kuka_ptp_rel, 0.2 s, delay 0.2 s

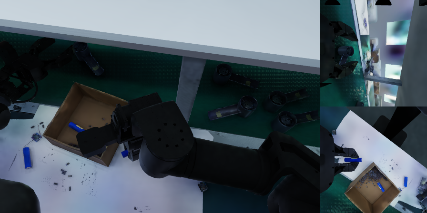R joints -58 -47 76 -140 20 56 92, 296 -68 109, -7 13 -99, 82 58 2, 18. L joints -8 25 -2 -94 22 16 -16, 633 251 129, 93 -32 -18, -33 -94 0, 82. Camera 120 -183 770, 45 8 -89, 17 -99 0

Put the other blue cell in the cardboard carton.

R: PTP_REL {A1 -6.09, A2 10.37, A3 4.73, A4 10.32, A5 -2.97, A6 1.68, A7 -1.22}
R: GRIP(0.0)
L: GRIP(82.0)
